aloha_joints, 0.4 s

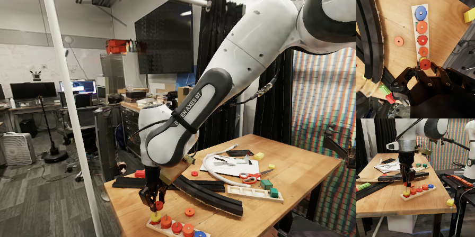R joints 6 18 11 -124 -6 143 10, 543 160 81, 0 -1 -100, -20 98 -1, 36. Camera 134 462 512, 68 -68 -25, -71 -70 -2
[0.105, 0.321, 0.185, -2.170, -0.111, 2.499, 0.170, 0.45]

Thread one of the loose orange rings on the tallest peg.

[0.109, 0.341, 0.184, -2.147, -0.109, 2.495, 0.170, 0.00]
